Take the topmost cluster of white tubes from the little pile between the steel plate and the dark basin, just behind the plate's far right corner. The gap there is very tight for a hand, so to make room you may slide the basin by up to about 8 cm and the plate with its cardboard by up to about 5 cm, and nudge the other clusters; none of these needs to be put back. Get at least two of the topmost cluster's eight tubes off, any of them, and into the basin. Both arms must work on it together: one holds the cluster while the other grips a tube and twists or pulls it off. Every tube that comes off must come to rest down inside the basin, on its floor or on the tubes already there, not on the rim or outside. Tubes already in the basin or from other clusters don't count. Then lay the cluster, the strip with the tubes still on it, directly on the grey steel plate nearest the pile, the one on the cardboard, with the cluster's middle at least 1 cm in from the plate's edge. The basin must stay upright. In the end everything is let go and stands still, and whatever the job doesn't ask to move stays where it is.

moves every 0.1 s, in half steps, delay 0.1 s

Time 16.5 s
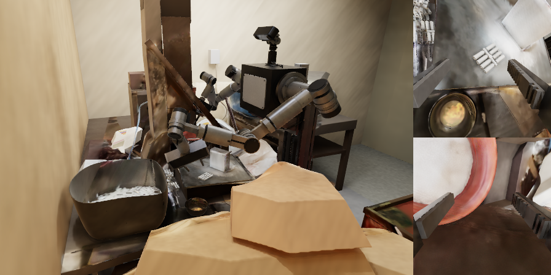C520 R470626653449584483420446472063e512609715 L488628513517570570590461517062e541587477

L466388489542454466500e490454473
L470394493541466470500e492456477
L475404494535474476500e494462480
L484426496525484483500e497474489
L492456497517492492500e499484493
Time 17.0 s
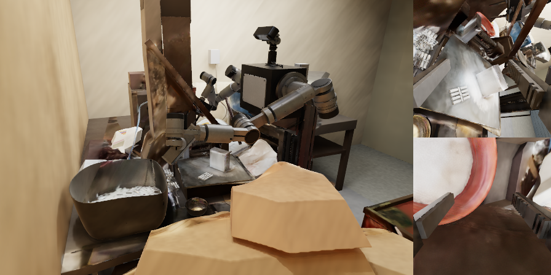C520 R470626653449584483420446472063e512609715 L480601511504537593565429526062e538576471

L496484499506496497500e500496497
hold
hold
hold
hold
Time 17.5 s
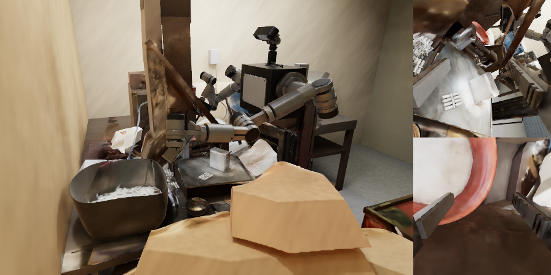C520 R470626653449584483420446472063e513609716 L479597510502532595563426524062e538574470

R500498503e504498507
R503492508499496501500e510492518
R504480516497490500500e520482534
R506468520497486500500e521472544
R508456523496484504500e525460554
R511440523496480507500e531450562
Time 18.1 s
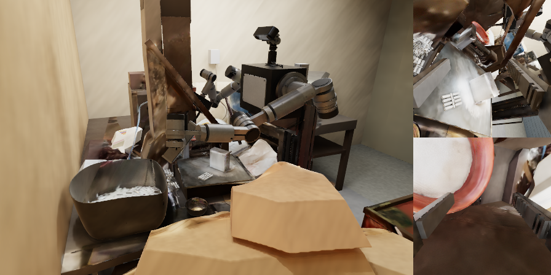C520 R471621656450583476424444467063e516604723 L479598510502532595563426524062e538574470

R517428520497474508500e530438564
R521414513497470511500e531430562
R530406504497468511500e527422558
R535402493499466516500e524418549
R544402482499464516500e520418542
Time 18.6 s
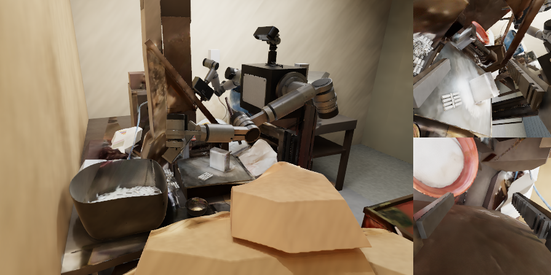C520 R477598658451577459441436451063e524586739 L479598510502532595562426524062e538574470

R549408476500466514500e516418535
R549420473500468514500e511426525
R547436473501472513500e508440517
R538454476501478507500e503452511
R523472486501488504500e500470506
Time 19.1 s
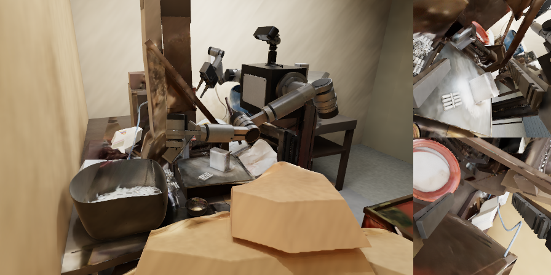C520 R490576652455570445467429437063e528568746 L479598510502532595562426524062e538574470

R507490496e501490501
hold
hold
hold
hold
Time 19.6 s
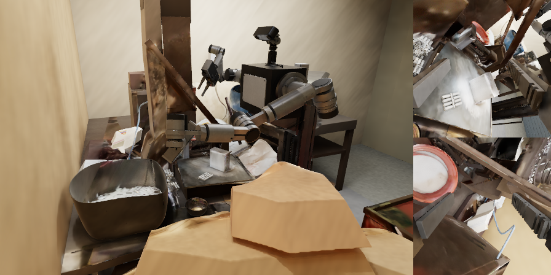C520 R491574651456570443470429436063e528564747 L479598510502532595562426524062e538574470

R500498503e500500500
R494492508500504497500e500490503
R487484516501512496500e501470504
R482474524503518494500e500452506
R480466531503522492500e501440504
R477456534501526490500e501428501
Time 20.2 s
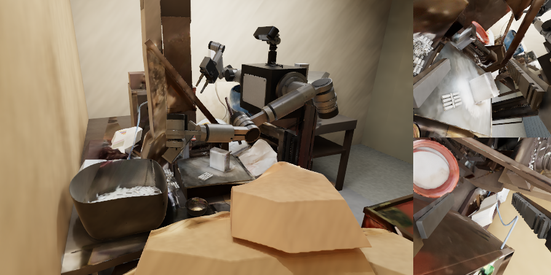C520 R488569655453572449461431439063e528556748 L479598510502532595562426524062e538574470

R476444533501530490500e501412499
R476432530503534492500e503398492
R479426524503536492500e501390482
R483418517501538493500e503384472
R487410504499538493500e503382460
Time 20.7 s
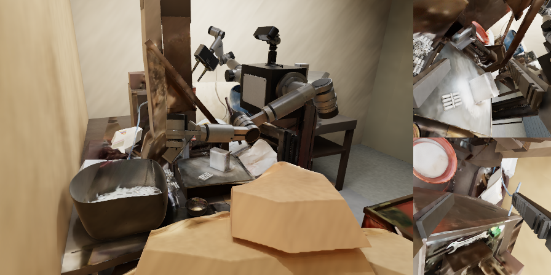C520 R482552663446577465437436455063e529531745 L479598510502532595562426524062e538574470

R493408490500540494500e503376446
R499406476499540496500e503374432
R507408459497538497500e504382419
R514414443497536497500e504388405
R523422429496534499500e506398393
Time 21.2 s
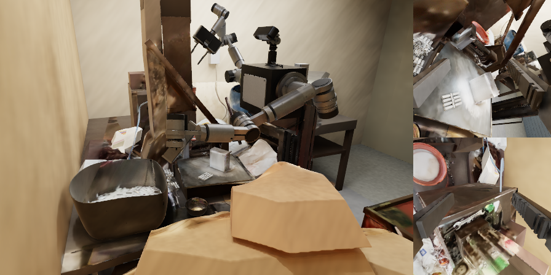C520 R482526657441579485422439485063e530500728 L479598510502532595562426524062e538574470

R530432414496534499500e508406381
R537446404496530499500e510418371
R545462395496530499500e510434366
R552478391496528499500e511448361
R557492390497526497500e514462361
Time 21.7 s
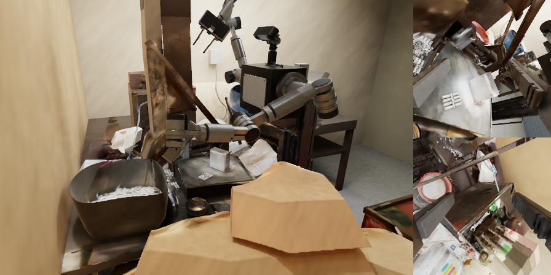C520 R492511632439579499421440514063e532478695 L479598510502532595562426524062e538574470

R559506393497524497500e517476361
R564520397497522497500e518490368
R565530404499522496500e521502374
R564538411501520496500e524510380
R564544422501518496500e521518391
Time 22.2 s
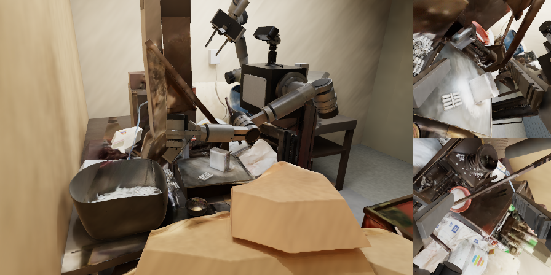C520 R508514604443581510425443534063e537473660 L479598510502532595562426524062e538574470

R562548435501518496500e521524405
R555548445501516496500e521526417
R549544453501514496500e520528429
R544540465503512497500e518526442
R534534475501510499500e514522455
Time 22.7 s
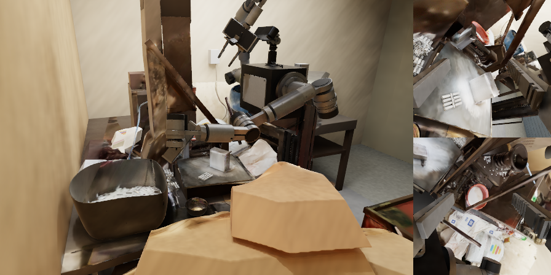C520 R523526588448583519429446545063e543479637 L479598510502532595562426524062e538574470

R525524483501506499500e510516470
R514514492e506510483
R504504496e501504493
hold
hold
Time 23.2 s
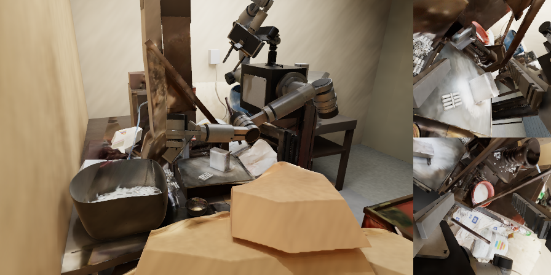C520 R528531585450584521431446548063e544482630 L479598510502532595562426524062e538574470

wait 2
R494506494499502499500e494502497
R479520479496504499500e483506492
R459538459490504499500e469512486
R439558439486504497500e452518480
R425576425483506497500e441526475
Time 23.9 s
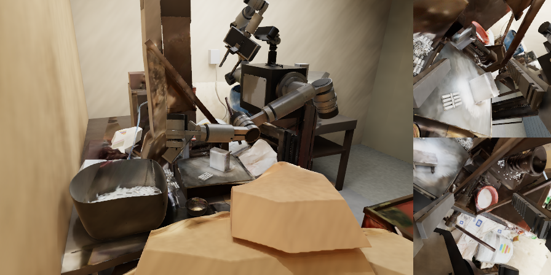C520 R522537578451586518431450552063e539485628 L479598510502532595562426524062e538574470

R417596417482508496500e432536469
R415616412480506494500e426546466
R418634410479504493500e425554467
R425648411479502493500e426564466
R439660417480500492500e429574466
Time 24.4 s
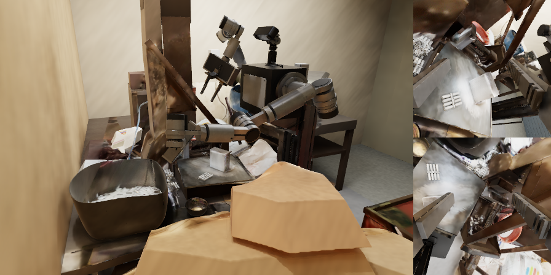C520 R499567554456590503432464564063e521496620 L480598510502532595562426524062e538574470

R459666422480498489500e435580469
R480668432480496489500e443582472
R500664441482494487500e452582475
R518654450484494484500e460582477
R534640460484494484500e469576483
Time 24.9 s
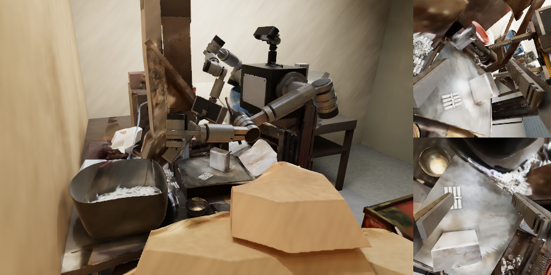C520 R491611535465593485428484567063e505517612 L480598510502532595562426524062e538574470

R542618469486492486500e476566487
R542592477490492487500e484554490
R537568486493496487500e490542493
R523538494496498493500e494522497
R507514499e499508499
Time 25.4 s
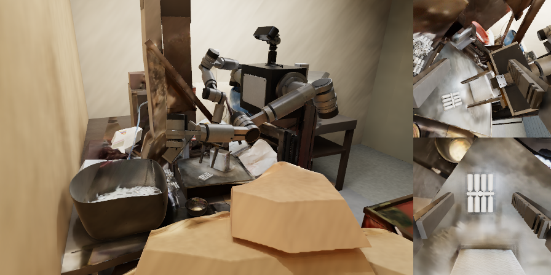C520 R501636528478594474423499564063e500532609 L480598510502532595562426524062e538574470

hold
hold
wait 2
R496526493e500522494
R487574482e503562483
R489582483e506568483
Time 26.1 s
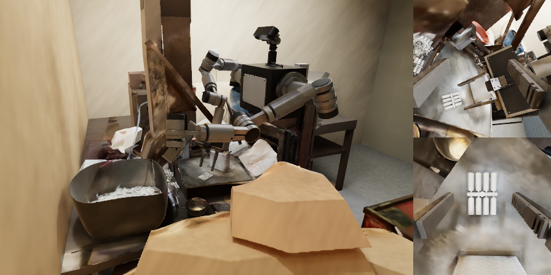C520 R500642527478594473423500564063e500535608 L480598510502532595562426524062e538574470

R500540494e503534492
R503508500
hold
hold
hold
R500500500500500500467
